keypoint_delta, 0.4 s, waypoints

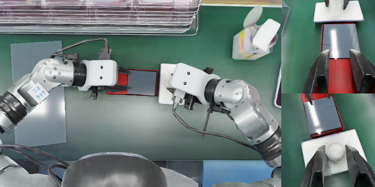R 76 815 65, -67 71 21, 32 2 95, 25. L -25 825 72, 85 52 -5, -6 0 -100, 24. Camera 855, 1 100 5, 100 -1 0

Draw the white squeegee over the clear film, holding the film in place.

R513517501508499523492498476 L500500500500500504500500495
